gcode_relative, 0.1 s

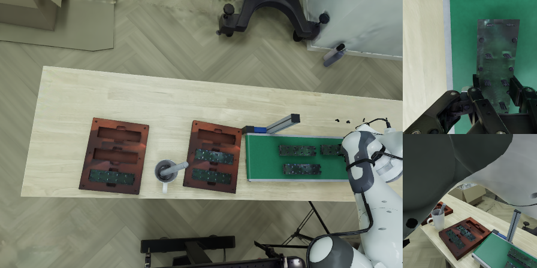R 577 -576 93, 8 -11 -99, -100 4 -8, 40. Camera 454 204 1004, 20 -18 -96, -3 -98 18

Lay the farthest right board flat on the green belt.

G91 G1 X0.3 Y-0.2 Z0.3 A-0.3 B0.0 C0.0 S0.0
